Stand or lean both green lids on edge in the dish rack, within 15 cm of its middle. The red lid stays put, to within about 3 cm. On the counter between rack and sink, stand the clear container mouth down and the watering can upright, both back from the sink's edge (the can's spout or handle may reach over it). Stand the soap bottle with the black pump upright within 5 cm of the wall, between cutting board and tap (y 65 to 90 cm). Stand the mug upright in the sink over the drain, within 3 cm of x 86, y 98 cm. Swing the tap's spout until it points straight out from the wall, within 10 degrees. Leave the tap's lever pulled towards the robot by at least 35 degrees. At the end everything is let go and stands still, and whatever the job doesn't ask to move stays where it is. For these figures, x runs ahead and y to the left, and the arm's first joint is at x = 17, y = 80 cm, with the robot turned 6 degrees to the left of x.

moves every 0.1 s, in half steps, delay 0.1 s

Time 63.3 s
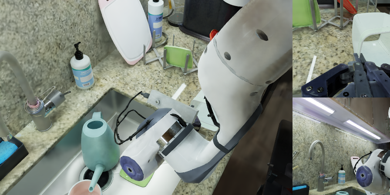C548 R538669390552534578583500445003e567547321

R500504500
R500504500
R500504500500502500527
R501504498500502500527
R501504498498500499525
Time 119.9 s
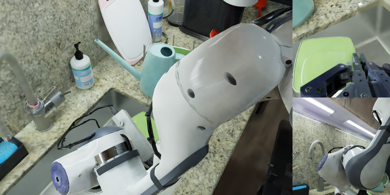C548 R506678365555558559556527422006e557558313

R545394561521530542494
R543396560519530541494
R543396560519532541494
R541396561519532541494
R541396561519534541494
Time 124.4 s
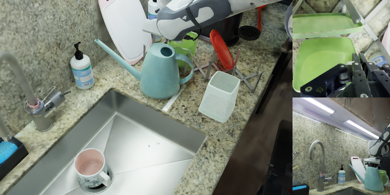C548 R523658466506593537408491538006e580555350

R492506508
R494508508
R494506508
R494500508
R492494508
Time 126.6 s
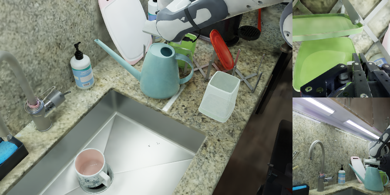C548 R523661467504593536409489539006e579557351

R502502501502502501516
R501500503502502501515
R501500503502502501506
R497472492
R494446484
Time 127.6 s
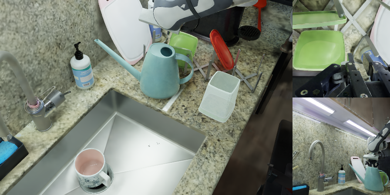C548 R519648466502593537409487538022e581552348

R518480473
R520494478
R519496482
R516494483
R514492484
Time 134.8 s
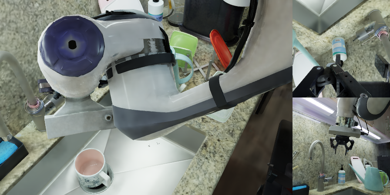C548 R458618361476579557404491472060e585530306

R451494428508488497500
R459498443506490496500
R456496441508490497500
R452496440508490497500
R443494431510488498500
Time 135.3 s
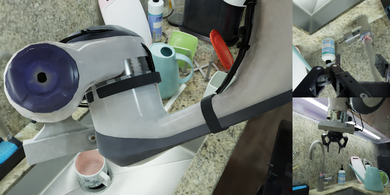C548 R450616350473577558406493466060e581531303

R454498445508492497500
R450498443508492497500
R445498441508490497500
R442496438509490495500
R451498448509490495500
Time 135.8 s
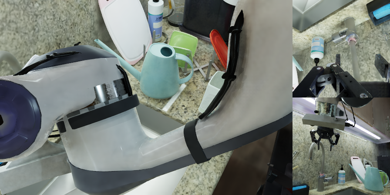C548 R441614339470574560408495461060e576535300

R453500453509490495500
R457502464507490494500
R462502468507490494500
R464502471507490494500
R470502474505492493500
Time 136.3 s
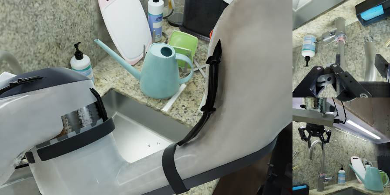C548 R434613331468572562409496458060e571539298

R475502476505492493500
R478504480505492493500
R479508482505492493500
R480510485505492493500
R480510487505490493500
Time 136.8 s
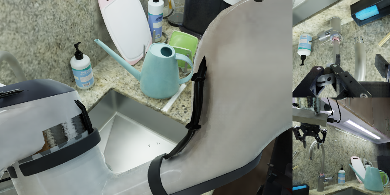C548 R430613328468571563410497457060e568542296

R483508488503492493500
R490506489502492495500
R494504489502492495500
R498504490502492495500
R498502490502492495500
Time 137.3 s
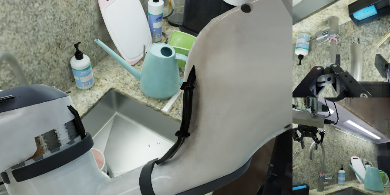C548 R428614328468571563410497456060e566544296

R498502490502492495500
R500502491502494495500
R499502493
R499502497
hold
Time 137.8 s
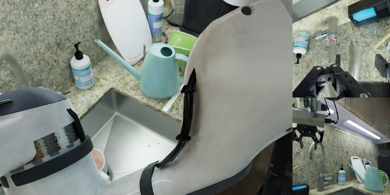C548 R427614327467571563412500453060e566544296

hold
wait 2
R496514514
R490526524
R483538534
R476546540
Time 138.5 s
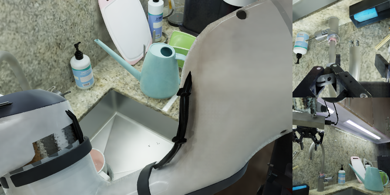C548 R427616328468570563411502454060e565546296

R472546540
R470544539
R473532532
R476524525
R481512514498496504460
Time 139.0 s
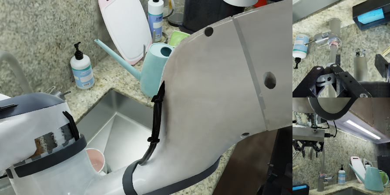C548 R425624335470571564411502455060e561550298

R484504506498496504460
R488500503498496504460
R490498502497498503460
R492500503497498503464
R492500503497498503474
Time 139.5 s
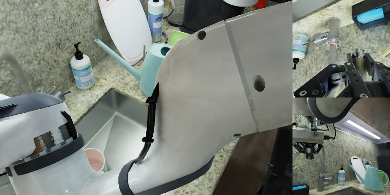C548 R423625336469571564411502455024e560551298

R508502506497488503478
R522502510497480503478
R542502514497470501478
R564502517500464500490
R581502524501462498490
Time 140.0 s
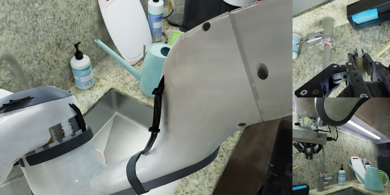C548 R422625336461571559416499446023e562548300

R593502532502462496490
R600502537502462496490
R600500541502464495490
R597500547502464495490
R595500552502464495490
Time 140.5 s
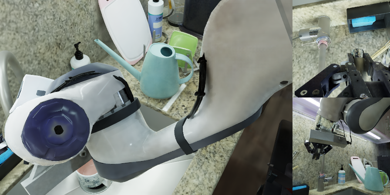C548 R431625337447570547432498427023e573538305

R593500558502464495490
R589500561503466497490
R585500565503466497490
R579500569503468497490
R574500571503470497490
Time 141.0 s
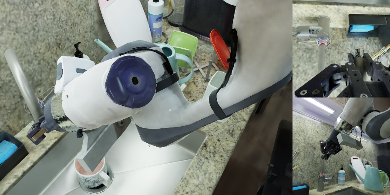C548 R442625342437571531454498411023e581532311

R565500570503474497490
R554500565503482497490
R547500562504486495490
R541500557502490495490
R537500555502492496490
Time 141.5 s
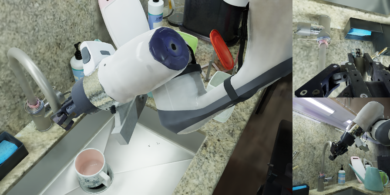C548 R449625348431570519472499404023e587531318

R533500554502494496490
R529500550501496498490
R524500545501496498490
R521500542500494500490
R516500538
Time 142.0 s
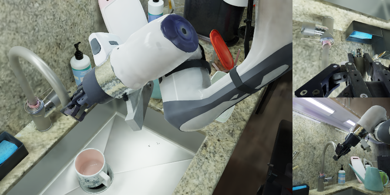C548 R453625353431571515479500402023e592530325

R512500532
R508500526
R505500519
R503500519
R503500519
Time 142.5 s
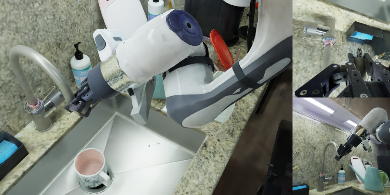C548 R455625355430571513482501402023e594531329

R503500519
R503500519
R503500519
R503500519498504499538
R503500519498504499538
R502500516498504499537
R502504505496502498528
R521488487496500498518
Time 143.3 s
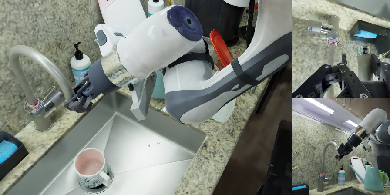C548 R455624359430570514480501402047e595531329

R540468478499500497508
R562452477
R580448481502500495500
R578464482506502492500
R573484484507502490500
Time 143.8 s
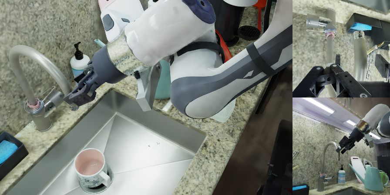C548 R458614357427568511481496402061e602528331

R564498482507502490500
R551510483505502489500
R538520488505502489500
R528528490505502489500
R522528490504502491500
